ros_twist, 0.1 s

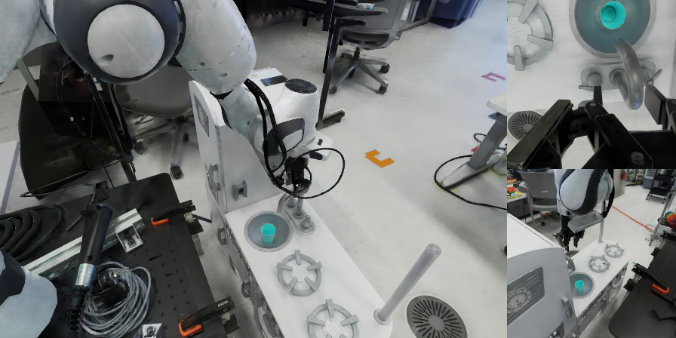R 649 163 211, 6 4 -100, 1 100 4, 46. Camera 320 -346 865, 27 67 -70, 93 -37 0

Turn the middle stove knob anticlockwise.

twist: {linear: {x: -0.015, y: -0.019, z: 0.004}, angular: {x: 0.06, y: -0.02, z: -0.19}}
gripper: {position: 0.046}
